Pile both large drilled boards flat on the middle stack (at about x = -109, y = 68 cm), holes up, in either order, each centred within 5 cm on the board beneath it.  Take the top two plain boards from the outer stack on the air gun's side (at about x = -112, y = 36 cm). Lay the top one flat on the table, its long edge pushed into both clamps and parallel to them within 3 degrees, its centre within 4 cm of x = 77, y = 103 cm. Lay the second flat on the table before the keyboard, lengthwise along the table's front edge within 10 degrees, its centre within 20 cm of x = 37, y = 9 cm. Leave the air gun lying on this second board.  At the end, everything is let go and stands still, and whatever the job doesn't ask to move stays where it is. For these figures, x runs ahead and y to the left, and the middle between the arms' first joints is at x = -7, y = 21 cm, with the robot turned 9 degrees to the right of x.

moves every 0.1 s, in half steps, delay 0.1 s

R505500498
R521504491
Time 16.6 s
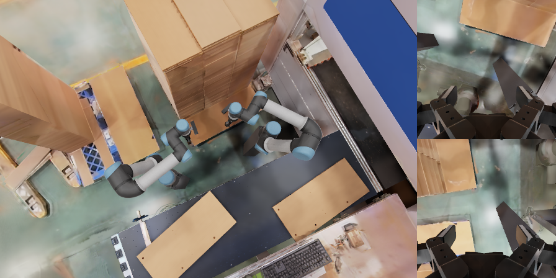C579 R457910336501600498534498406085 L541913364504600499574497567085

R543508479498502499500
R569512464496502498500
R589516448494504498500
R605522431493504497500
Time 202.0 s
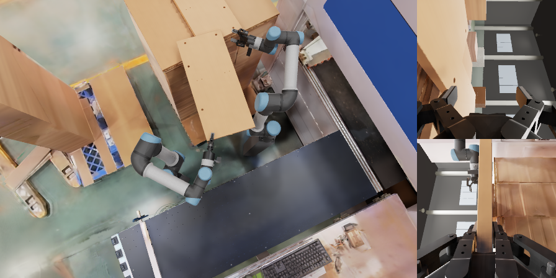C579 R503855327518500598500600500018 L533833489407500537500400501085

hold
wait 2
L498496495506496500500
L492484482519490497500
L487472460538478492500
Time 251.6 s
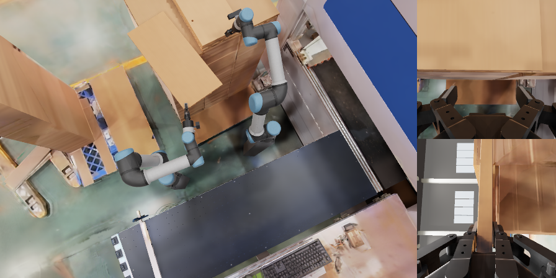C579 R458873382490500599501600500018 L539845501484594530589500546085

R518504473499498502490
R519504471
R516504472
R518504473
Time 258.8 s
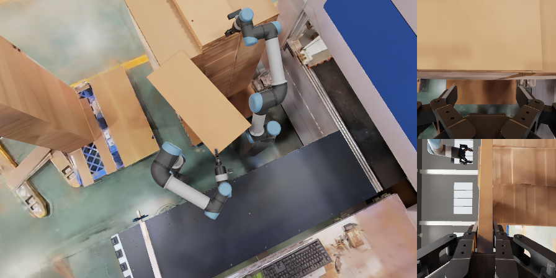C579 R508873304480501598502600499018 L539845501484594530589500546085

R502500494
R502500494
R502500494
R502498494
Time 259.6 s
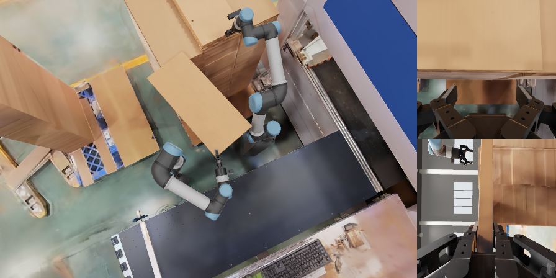C579 R508873303480501598502600499018 L539845501484594530589500546085

hold
hold
hold
hold
hold
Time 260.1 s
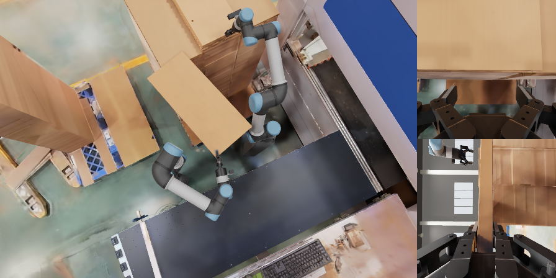C579 R509873302480501598501600499018 L539845501484594530589500546085

hold
hold
hold
L497506497495502502500
L489522485485508511500
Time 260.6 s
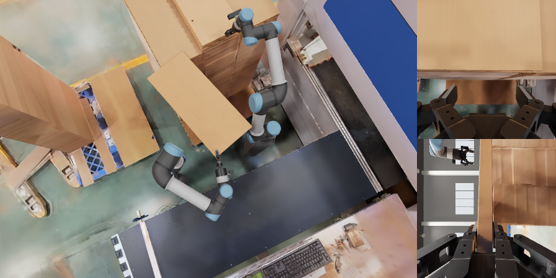C579 R509873302481500598500600500018 L539846501484594530589500546085

L479542467467520521500
L469558450452532532500
L461560438436542538500
L455556431426552543500
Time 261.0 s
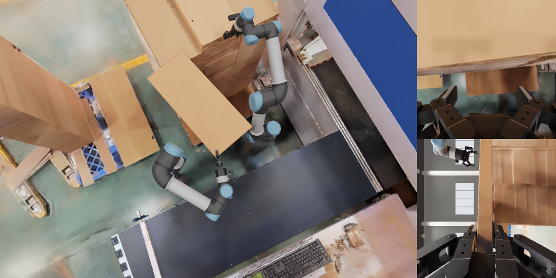C579 R509873302481500598500600500018 L534853494473596512592522531085

L454542429418558541500
L454526435413562537500
L458508445413562533500
L462496462417558528500
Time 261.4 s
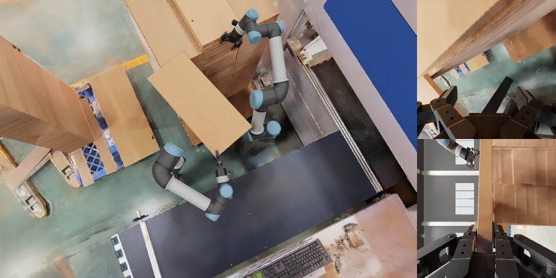C579 R509873302481500598500600500018 L526860482448583479585548478085

L471490477425550523500
L479488489443540517500
L488492497464526509500
L494498500483512504500
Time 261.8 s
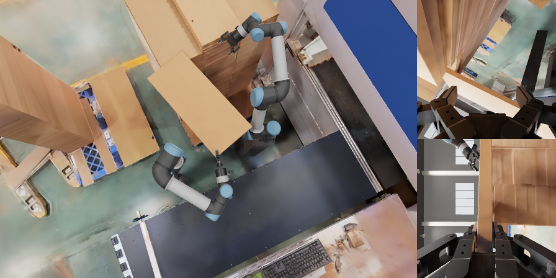C579 R509873302481500598500600500018 L521858478429562466565540436085

hold
hold
hold
hold
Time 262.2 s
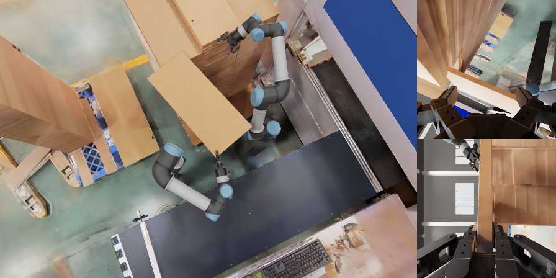C579 R509873302481500598500600500018 L520858477427560466563537432085

L495502496493502501500
L478502480477508503500
L452502458454516507500
L429500438429526509500
L414494427407532509500
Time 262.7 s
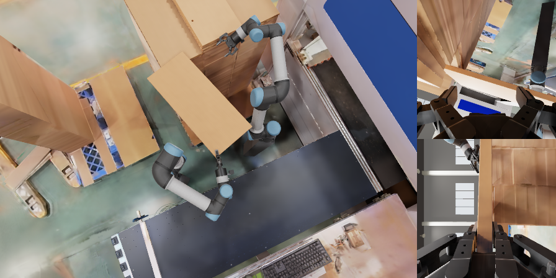C579 R509873302481500598500600500018 L515858473423551460557525422085

L405492427389538506500
L403494437376540500500
L405506452370542493500
L413518466368542488500
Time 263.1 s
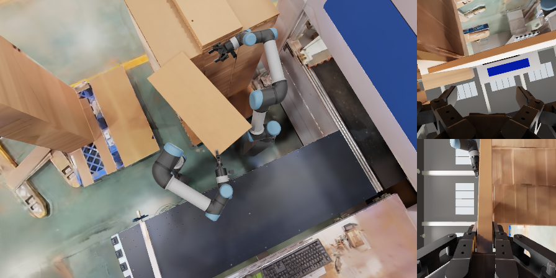C579 R509873302481500598500600500018 L500858463413521456539474411085

L423536476372542485500
L434548486380540482500
L448560489393536481500
L463562491410530482500
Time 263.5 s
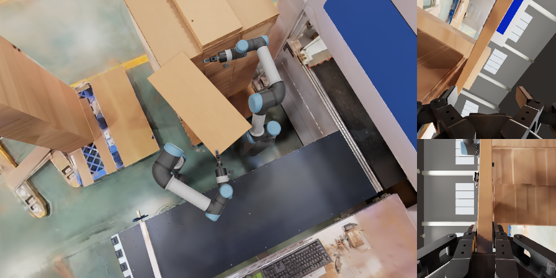C579 R509873302481500598500600500018 L486863458403499474514412454085

L475556492432522487500
L486534492458514491500
L492514492482506497500
L497500492
